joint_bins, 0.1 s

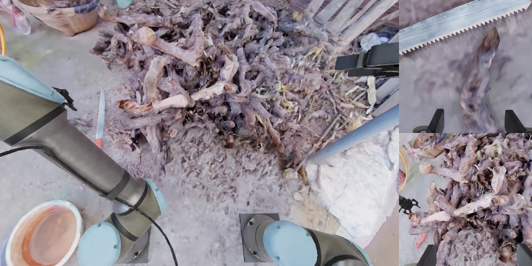R joints -104 -57 -105 -78 135 -12, 330 -288 580, 53 58 -61, 32 -81 -49, 88. L joints -42 -127 -86 -61 88 148, 548 662 75, -5 -9 -99, -98 18 3, 69. Camera 75 -6 803, 45 -1 -89, -1 -100 1

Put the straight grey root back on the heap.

128 128 128 128 128 128 255 128 127 127 130 128 128 200
